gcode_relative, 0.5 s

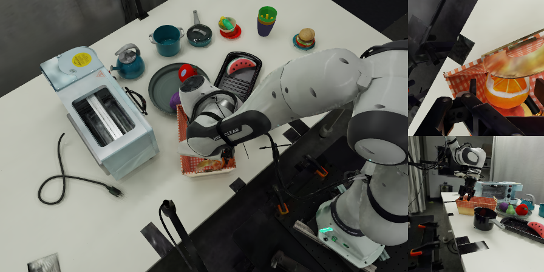R 397 181 83, -30 -2 -95, 81 52 -26, 71. Camera 113 469 1059, 35 -29 -89, -65 -76 -1

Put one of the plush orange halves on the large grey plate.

G91 G1 X-0.7 Y-0.1 Z-2.3 A0.0 B0.0 C0.0 S71.9
